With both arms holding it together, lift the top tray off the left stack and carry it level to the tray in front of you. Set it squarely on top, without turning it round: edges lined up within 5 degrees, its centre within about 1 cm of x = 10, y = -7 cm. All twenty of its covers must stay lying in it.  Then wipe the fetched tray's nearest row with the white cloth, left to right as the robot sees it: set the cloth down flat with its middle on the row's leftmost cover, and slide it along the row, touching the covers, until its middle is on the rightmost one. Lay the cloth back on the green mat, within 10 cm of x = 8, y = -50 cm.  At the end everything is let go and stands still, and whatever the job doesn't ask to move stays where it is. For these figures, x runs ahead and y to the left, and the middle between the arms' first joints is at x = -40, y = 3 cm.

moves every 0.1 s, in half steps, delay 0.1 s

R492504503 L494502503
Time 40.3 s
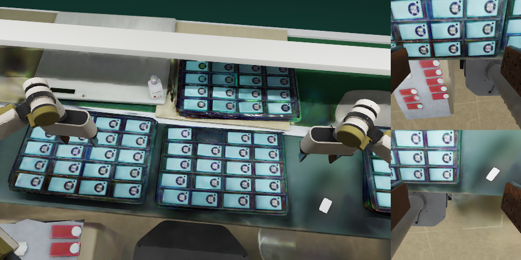C564 R592722325500600500600500495084 L411721340500600500599500488084

R484508504 L488508501
R464518506500500502495 L476516504498500504495
R449526509501500506495 L467522507499500506495
R429534513501502506490 L455530511499500508490
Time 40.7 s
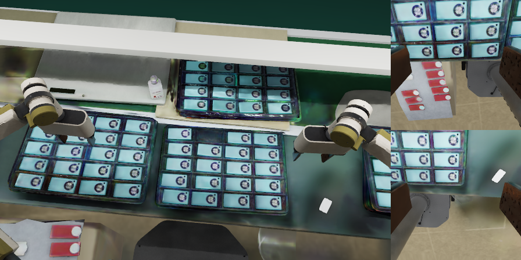C564 R585724327497600501600503495080 L407723342498600501599502487081

R411542517501502506490 L443534514499498510490
R395550518501500508490 L433538517499498510490
R388554521501500508490 L428542519499500510490
R386554521499500508490 L428544519499498510490
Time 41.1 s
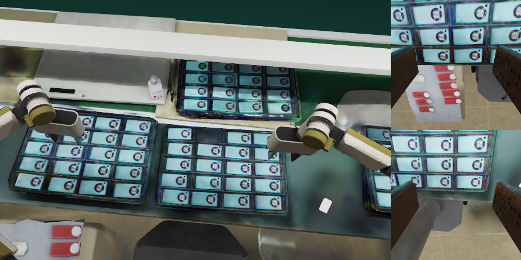C564 R563734332490599503599510493064 L393730347490600502599510488066

R386554521499500510490 L428544519499498512490
R384554522501500512490 L428544519499498512490
R383554520501500510490 L428544519499498512490
R383554520501500510490 L427542517497498514490
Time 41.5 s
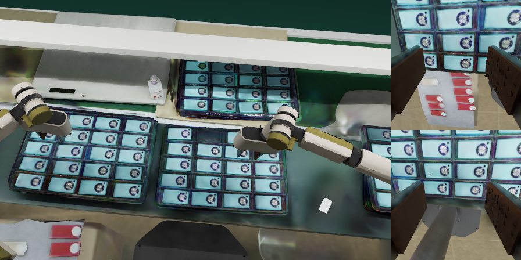C564 R537745338482598504598518493049 L377738352481598504597519489052

R383556520501500512490 L427544517497498514490
R383556520501500512490 L428544519499500512490
R385554519501500510490 L428544519499498512490
R383554520501500510490 L427544517499498512490
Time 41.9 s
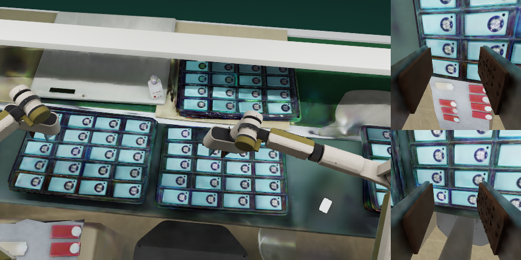C564 R512756344473596505596528492034 L361747358471596504595529490038

R383556518501502510490 L429544517499500512490
R383556518501502510492 L429544517499498512490
R381554518499500508500 L429546517499498510493
R387560519499500506500 L431548515499498508500
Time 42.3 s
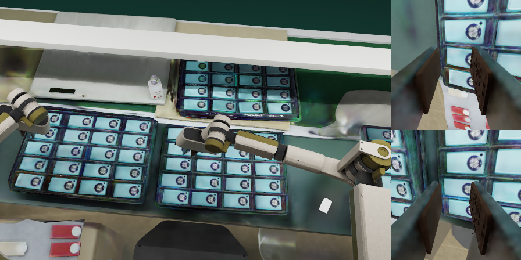C564 R487767350466594507593535491024 L345756364463593506592537490026

R391564519501500506500 L433550513499498508500
R413566511501500506500 L445550510497498506500
R430566505 L456548504
R452560501 L470542501498500502500
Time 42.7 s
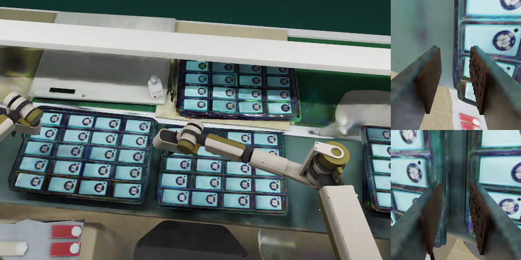C564 R468781354462592508592539491023 L332765367459591505591541491025

R470554501 L480536496
R481536496 L489526495
R492522497 L495518494
R498512498 L497512494
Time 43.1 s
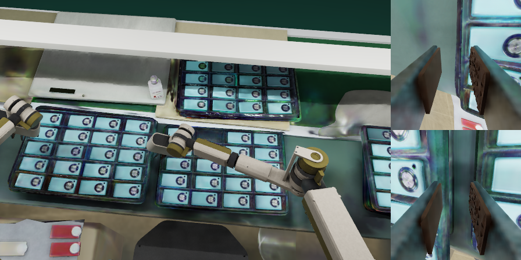C564 R463789354462592507592539491023 L330770368458591505590542491025

R500504498 L499506494
L502504496
L502504496
L500504496
L500504496
L500502496
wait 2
L490516501
L480532500
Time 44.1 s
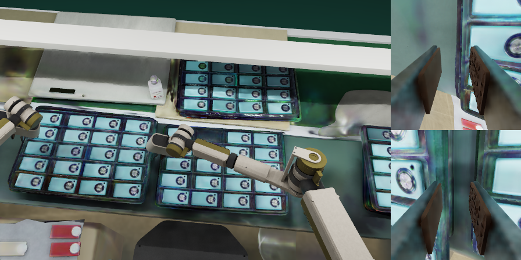C564 R463789354462592507592539491023 L329772367458591505590542491025

L470546499
L462556500
L458558498
L458558498
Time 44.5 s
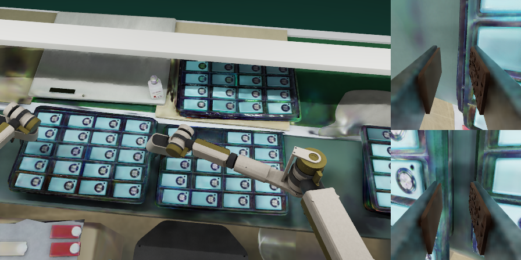C564 R463789354462592507592539491023 L321783368458591505590542491025

L466548497
L472540497
L482530500
L486522497
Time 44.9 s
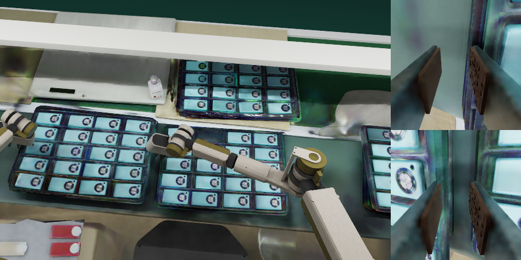C564 R463789354462592507592539491023 L315792368458591505590542491025

L496518498
L504518498
L510512499
L512504499
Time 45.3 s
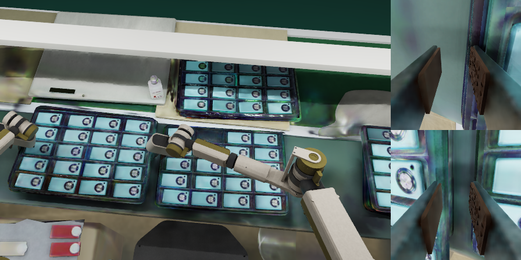C564 R463789354462592507592539491023 L315795368458591505590542491025

L514500499
L516500498
L520500498
L526500497
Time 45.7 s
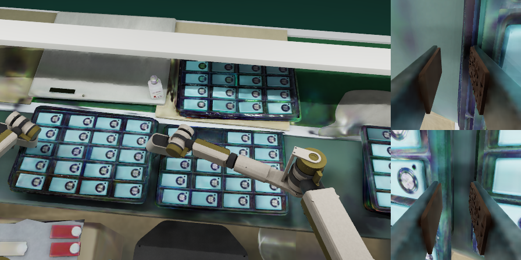C564 R463789354462592507592539491023 L317795367457590504590543491025

L524502498
L518500498
L510490499
L506480499
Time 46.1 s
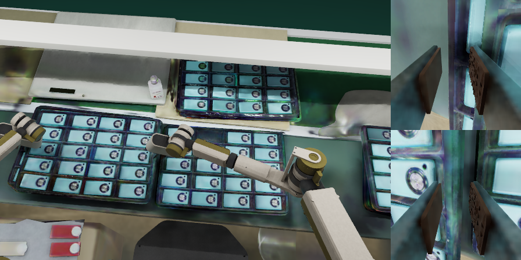C564 R463789354462592507592539491023 L321795367457590504590543491024

L514488499
L524498500
L516508498
L504512500
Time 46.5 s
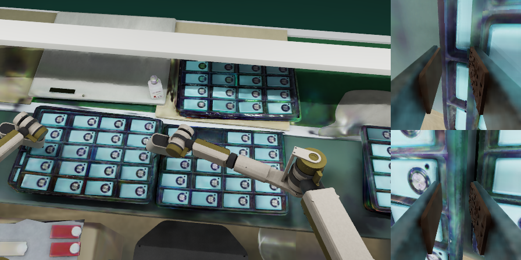C564 R463789354462592507592539491023 L325794366458591504590542491024

L506508499
L512508499
L516506498
L520502498
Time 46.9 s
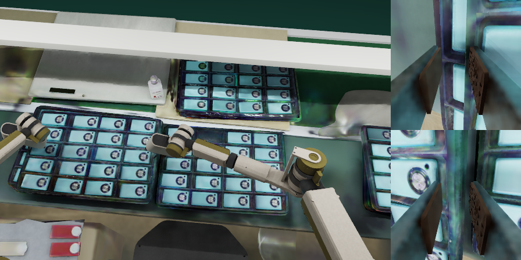C564 R463789354462592507592539491023 L325794367457590504589544491024

L520502498
L522502498
L516500498
L514502499
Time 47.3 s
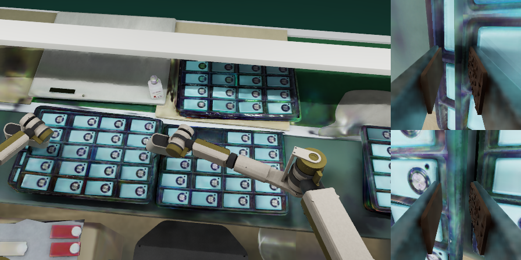C564 R463789354462592507592539491023 L328794366456590505589544491023

R500502500 L510492499
R502502498 L506482499
R502504498 L502484500499500486500
R502506496 L494488499497500474500
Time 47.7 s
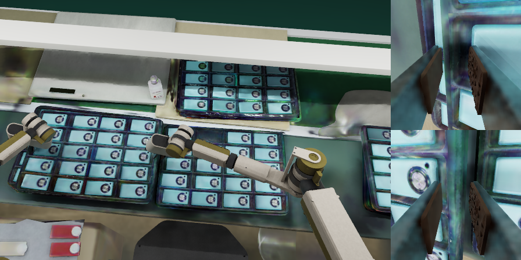C564 R462790353462592507592539492023 L332794365462593504592538490023

R502510498 L486484499496498462500
R498512498 L482482502495498452500
R496512498 L480486502497496452500
R496512500 L482492502497498454500
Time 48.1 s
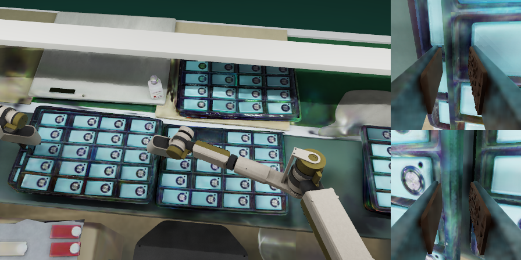C564 R463792353462592507592539491023 L329791366494600500599506489023

R498508500 L490498501497498468500
R498506500 L492502503498498482500
R498504500 L500512502499500490500
R498504500 L502518502
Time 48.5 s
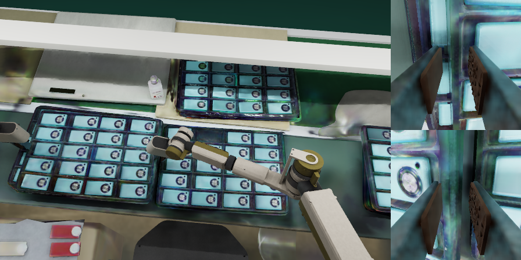C564 R462793353462592507592539491023 L327791366512599499599488491023

L502514500
L502510498
L502506500
hold
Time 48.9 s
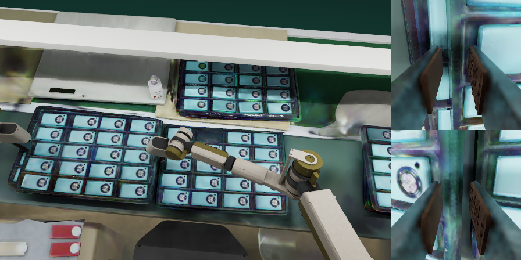C564 R462794353462592507592539491023 L327793366512599499599488490023

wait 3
L498500500
R498500502
R496500502 L500500500
R496500502 L498502498
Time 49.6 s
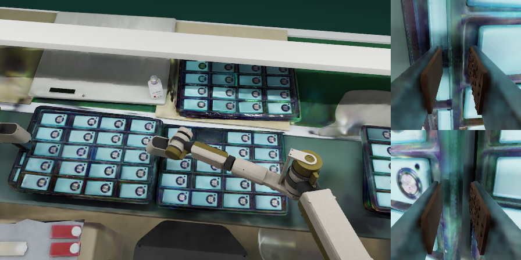C564 R462794354462592507592539491023 L327793366512599499599488490023

R494500505
R494500503
hold
R498502502 L500504500
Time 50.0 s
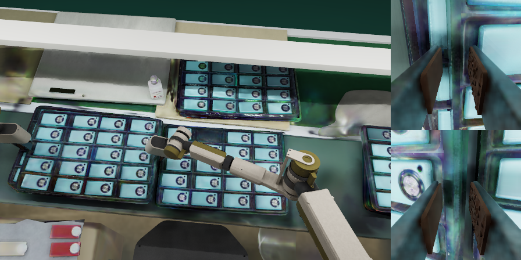C564 R461794354462592507592539491023 L327794366512599499599488490023

R498504502 L500506500
R498504500 L500504500
R498504500 L500504500
R498504500 L500504500
